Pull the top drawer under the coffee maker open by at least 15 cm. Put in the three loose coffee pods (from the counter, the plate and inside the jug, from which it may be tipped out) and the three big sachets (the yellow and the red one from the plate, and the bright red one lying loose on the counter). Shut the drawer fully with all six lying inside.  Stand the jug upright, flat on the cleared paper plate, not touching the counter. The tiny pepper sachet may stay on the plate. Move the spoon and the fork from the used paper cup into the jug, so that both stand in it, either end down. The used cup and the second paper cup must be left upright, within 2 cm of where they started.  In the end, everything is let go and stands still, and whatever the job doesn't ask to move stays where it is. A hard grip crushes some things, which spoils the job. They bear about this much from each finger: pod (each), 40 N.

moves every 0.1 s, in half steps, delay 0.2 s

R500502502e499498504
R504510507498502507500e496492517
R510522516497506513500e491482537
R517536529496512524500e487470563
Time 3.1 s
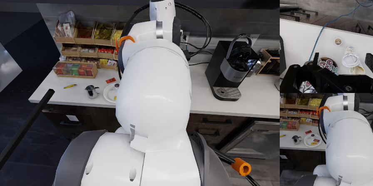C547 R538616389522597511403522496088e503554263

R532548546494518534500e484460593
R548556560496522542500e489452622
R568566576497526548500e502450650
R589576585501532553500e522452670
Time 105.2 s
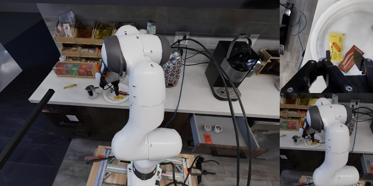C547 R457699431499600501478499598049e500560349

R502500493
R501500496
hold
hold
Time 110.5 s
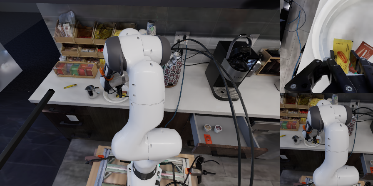C547 R465705429500600502472499596035e501561351

R570476443499488502490
R569478448499488504490
R580480449501486504490
R568478458501488504490
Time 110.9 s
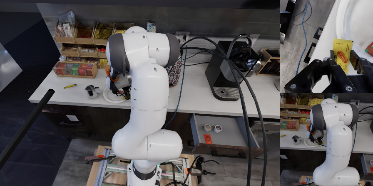C547 R478703422501600500467501594035e505556344

R574478457500486502490
R578480456500482502490
R585480452500478502490
R572480459503482503490
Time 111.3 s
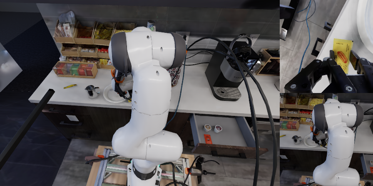C547 R487704417501600499463501593035e508554341

R574482459503480503490
R578482458502478501490
R587484454502474501490
R573482461502478501490
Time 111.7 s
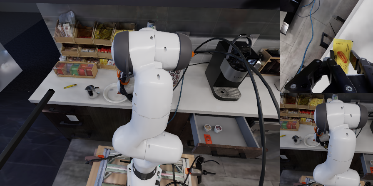C547 R499705412500600499455501589035e511552337

R575482461502480501490
R577484460502478501490
R586486456502478501490
R571484464502482501490
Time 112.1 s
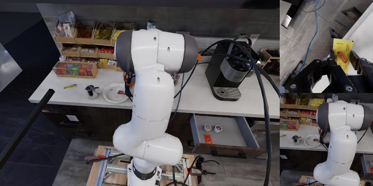C547 R511705407500600499447501585035e513551334

R575486461502482501490
R577486460502480501490
R586486456502478501490
R571486464502482501490
